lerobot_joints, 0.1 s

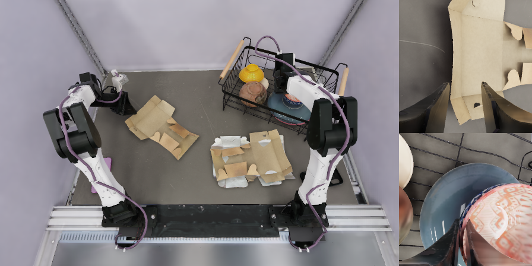R joints 5 117 90 -21 24 4, 514 -325 109, 62 -36 -70, -24 -93 26, 8. L joints 20 117 88 -43 48 42, 434 346 93, 43 -62 -65, -59 -74 32, 41. Camera -109 19 850, 48 3 -87, 0 -100 -4
{"right_j1.pos": 5.0, "right_j2.pos": 116.9, "right_j3.pos": 89.9, "right_j4.pos": -21.3, "right_j5.pos": 24.4, "right_j6.pos": 3.8, "right_grip.pos": 9, "left_j1.pos": 19.5, "left_j2.pos": 117.5, "left_j3.pos": 88.5, "left_j4.pos": -43.4, "left_j5.pos": 47.6, "left_j6.pos": 42.0, "left_grip.pos": 44}

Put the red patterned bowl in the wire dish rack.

{"right_j1.pos": 5.0, "right_j2.pos": 116.9, "right_j3.pos": 89.9, "right_j4.pos": -21.3, "right_j5.pos": 24.4, "right_j6.pos": 3.7, "right_grip.pos": 37, "left_j1.pos": 20.0, "left_j2.pos": 119.4, "left_j3.pos": 90.6, "left_j4.pos": -45.3, "left_j5.pos": 48.7, "left_j6.pos": 42.5, "left_grip.pos": 44}
